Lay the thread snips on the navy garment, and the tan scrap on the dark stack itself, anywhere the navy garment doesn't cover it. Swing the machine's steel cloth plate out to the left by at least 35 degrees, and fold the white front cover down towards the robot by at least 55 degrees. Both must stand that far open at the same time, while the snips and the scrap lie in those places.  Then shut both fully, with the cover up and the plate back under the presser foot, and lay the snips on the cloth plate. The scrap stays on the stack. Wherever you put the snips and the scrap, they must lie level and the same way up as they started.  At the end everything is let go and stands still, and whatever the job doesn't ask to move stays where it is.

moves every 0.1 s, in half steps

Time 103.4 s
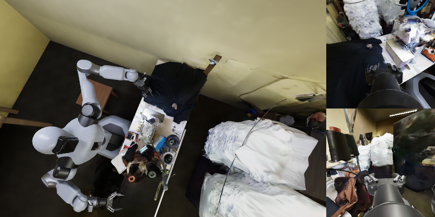C579 R432828130595529491490504401090e283834174 L479861343550573453432499427038e354779378

L544500568502496500500
L538500565504494500500
L533500555504494500500
L528498544
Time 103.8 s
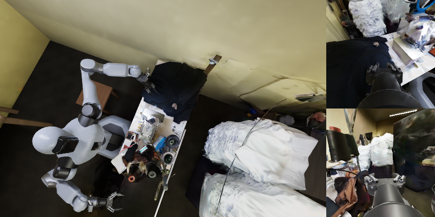C579 R432828130595529491490504401090e283834174 L485862354550574455434500425038e360779379

L518498525
L514502521
L512506521
L512508521
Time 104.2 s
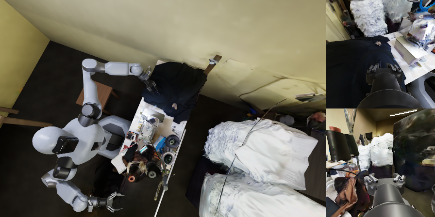C579 R432828130595529491490504401090e283834174 L488863358551574456434500425038e362779380

L510508517
L509506513
L507504513
L507502513
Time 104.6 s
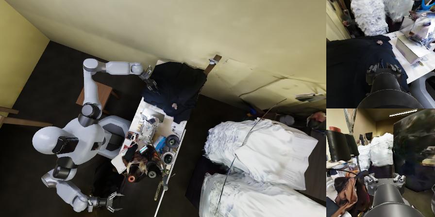C579 R432828130595529491490504401090e283834174 L489864360550574456434500425038e364779380

L507504511
L509504511
L507502507
L505500506
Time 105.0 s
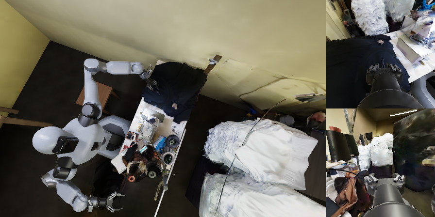C579 R432828130595529491490504401090e283834174 L489865362551574456434500425038e365780380

L504498502
L504498502
L504498502
L504498502
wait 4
L502502498
L504506496
L505508494
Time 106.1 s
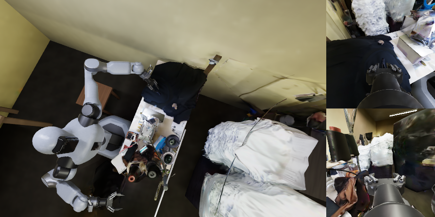C579 R432828130595529491490504401090e283834174 L490865361551574456434501425038e366780380

L503506494
L504506496500498502500
L503508494
L505510492
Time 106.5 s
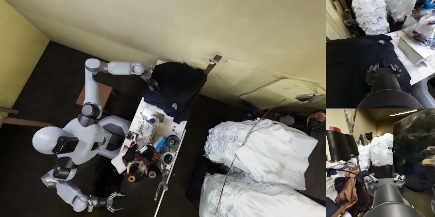C579 R432828130595529491490504401090e283834174 L492867361551574457435500424038e367780380

L501508494
L502506496
L504508496
L505510494
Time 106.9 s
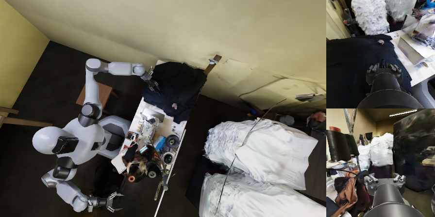C579 R432828130595529491490504401090e283834174 L492868359551574456435500424038e368780381

L503506494
L504506496
L503508494
L503510494
